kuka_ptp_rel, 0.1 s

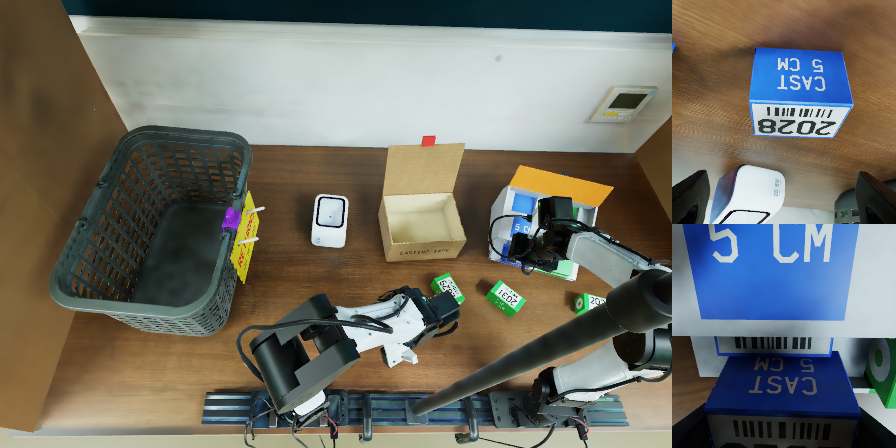R joints -5 93 53 -30 4 12, 345 -289 75, 35 -10 -93, -27 -96 0, 58. L joints -62 85 47 -54 -33 88, 187 103 90, 46 28 -84, -52 85 0, 75. Camera -119 211 940, 54 -3 -84, 0 -100 4

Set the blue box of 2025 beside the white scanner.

R: PTP_REL {A1 0.09, A2 -0.04, A3 0.00, A4 -0.05, A5 0.00, A6 0.00}
R: GRIP(52.5)
L: GRIP(75.6)
